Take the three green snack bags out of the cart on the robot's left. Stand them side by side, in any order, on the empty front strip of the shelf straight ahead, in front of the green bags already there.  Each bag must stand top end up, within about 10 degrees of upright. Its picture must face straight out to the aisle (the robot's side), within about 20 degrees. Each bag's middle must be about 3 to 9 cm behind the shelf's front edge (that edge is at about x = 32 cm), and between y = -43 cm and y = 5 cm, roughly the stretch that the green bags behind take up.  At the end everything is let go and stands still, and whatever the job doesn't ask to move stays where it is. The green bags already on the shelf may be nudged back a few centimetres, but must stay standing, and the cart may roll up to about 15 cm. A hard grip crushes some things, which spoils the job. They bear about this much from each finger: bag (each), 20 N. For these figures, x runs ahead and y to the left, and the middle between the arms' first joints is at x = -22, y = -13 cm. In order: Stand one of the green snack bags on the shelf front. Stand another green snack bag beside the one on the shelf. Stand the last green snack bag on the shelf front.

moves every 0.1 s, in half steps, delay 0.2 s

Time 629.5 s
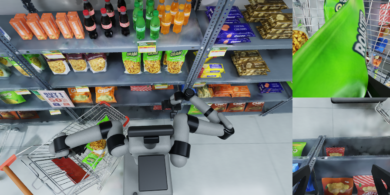C560 R548768376497600499400497496089e612711319 L391816327548563562532422554045e400702297

L506500502500500498495
L506500502500500498506
L504500502
hold
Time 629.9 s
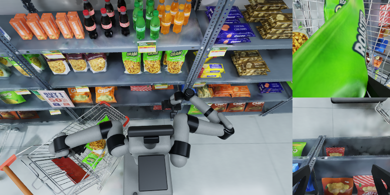C560 R548768376497600499400497496089e612711319 L391816327548563562532422554044e400701297

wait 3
L500480496500506500500
L500460492500512500500
L505422510510516505500
L509396528520516509500
L521392555526518509500
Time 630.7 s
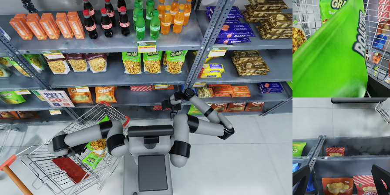C560 R548768376497600499400497496089e612711319 L394809326552561559534421552044e401695298

L525402565523522511500
L538414570524526509500
L542420570524526507500
L548428571524526507500
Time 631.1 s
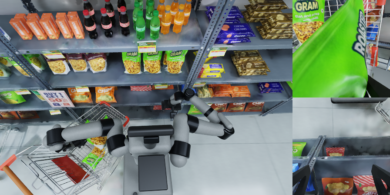C560 R548768376497600499400497496089e612711319 L402790339559553561544416531044e402679300

L550430573524528509500
L554432577526528509500
L554432577526528509500
L549444563522524507500
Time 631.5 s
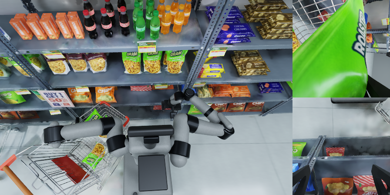C560 R548768376497600499400497496089e612711319 L414777353569546556550414509044e404671300

L543454552518520507500
L540460544516518507500
L524470531512512505500
L524470531512512505500
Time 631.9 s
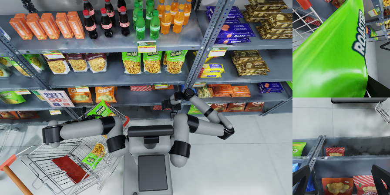C560 R548768376497600499400497496089e612711319 L425768363575542550553416491044e405667299

L536468536514516505500
L550458547518518505500
L532472532512512505500
L533474528510512505500
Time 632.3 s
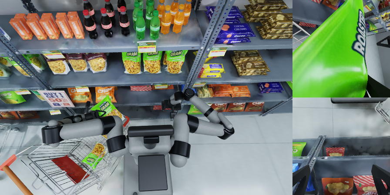C560 R548768376497600499400497496089e612711319 L432762370579540546554419478044e405666299

L542468532514514505500
L556456543518518503500
L537472528512512503500
L533474526510510505500
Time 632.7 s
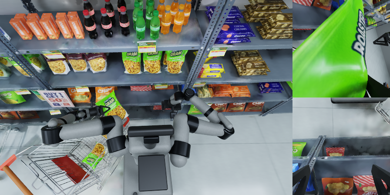C560 R548768376497600499400497496089e612711319 L441756376582539541553422467044e405666299

L545470528512514507500
L560458539518516505500
L539470526512510503500
L537476520510510503500
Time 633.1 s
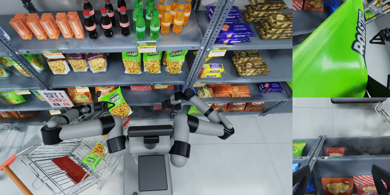C560 R548768376497600499400497496089e612711319 L450750381584539537553427456044e404667300

L547470526512512507500
L562458533518514505500
L541470522512510503500
L539474518510510505500
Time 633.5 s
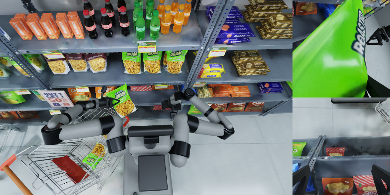C560 R548768376497600499400497496089e612711319 L459745386586539533551432447044e403670301

L549470525512510507500
L565456529518514505500
L543470518512508503500
L541474518510508503500
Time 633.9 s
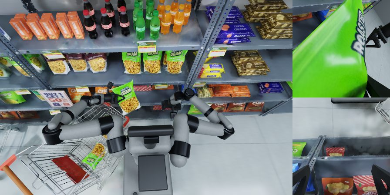C560 R548768376497600499400497496089e612711319 L468740390587540529549438439044e402675303

L551470523512508505500
L569456528518512503500
L547468516512508503500e505518520
L545470516512506503500e507512524
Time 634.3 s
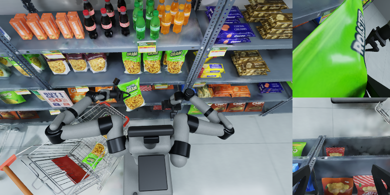C560 R548768376497600499400497496089e612711319 L478736393587542526547444432044e401682306

L549462527516506507500
L566448534520510505500
L547468516512508503500
L545470516512506503500
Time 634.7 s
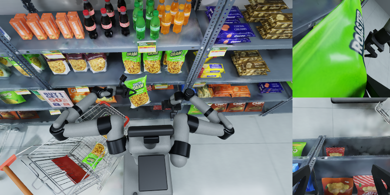C560 R548768376497600499400497496089e612711319 L489731395587544524545451426044e402688312

L551470523514504507500
L569460524516508505500e523522551
L547472514512506501500e518504535
L543474518512504503500
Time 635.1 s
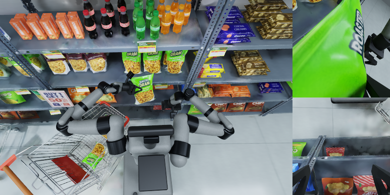C560 R548768376497600499400497496089e612711319 L499726398586545523543458420044e405694319

L551474527514504507500
L573464524516508505500
L551472513510506501500
L547476516510504503500
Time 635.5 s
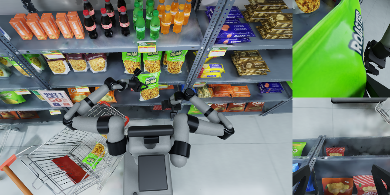C560 R548768376497600499400497496089e612711319 L509722402585547523542466416044e410697328

L553482527514504507500
L571472528516508505500
L551472517512506503500
L547478524512504503500
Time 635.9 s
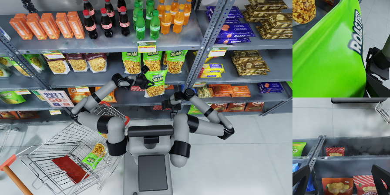C560 R548768376497600499400497496089e612711319 L520719406584548523539474412044e417699337

L552486535514504507500
L566482537516506505500
L549478519512506501500
L545482524510506503500
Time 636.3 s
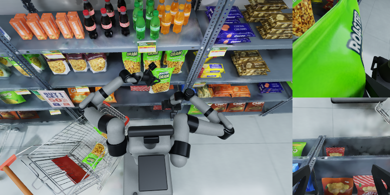C560 R548768376497600499400497496089e612711319 L529717412583550525538483409044e425699345

L546492540512506505500
L552488541512508503500
L549482527510508501500
L529484514508504498500
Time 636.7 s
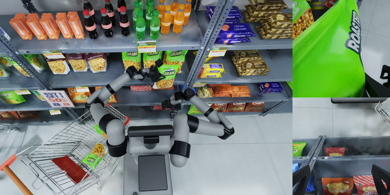C560 R548768376497600499400497496089e612711319 L537716419582552525535490407043e433698351

L519492513
L515502521
L519500521
L519494515
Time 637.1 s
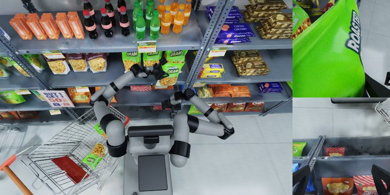C560 R548768376497600499400497496089e612711319 L541716422582551526534492406043e438697354

L517494511
L513494511
L509496511
L509496511
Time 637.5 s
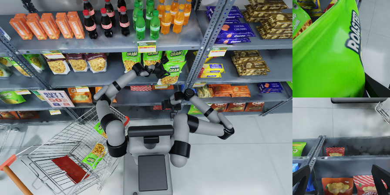C560 R548768376497600499400497496089e612711319 L544716425582551525534492406043e441697355

L512494509
L512494507
L510492505
L506492502
